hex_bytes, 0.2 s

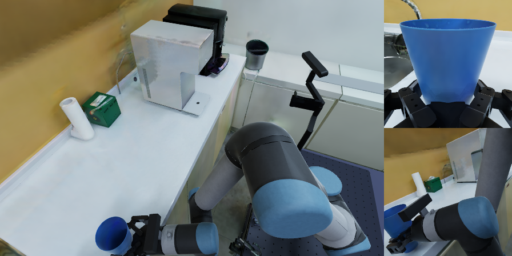R -225 691 172, -96 27 3, 3 0 100, 70. Camera 753, 0 73 68, 100 0 0

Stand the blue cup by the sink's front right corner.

8087FD7FE80880A802000
